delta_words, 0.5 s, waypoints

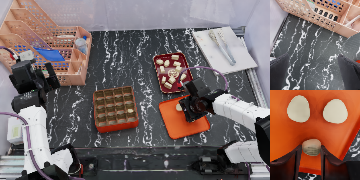R 220 907 428, -16 93 33, 90 0 45, 34. L -388 716 487, -33 54 77, 92 0 40, 91. Camera 929, -2 85 53, 100 3 0

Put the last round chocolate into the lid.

R left 2 away 1 ccw 1 close 10 L right 0 open 1
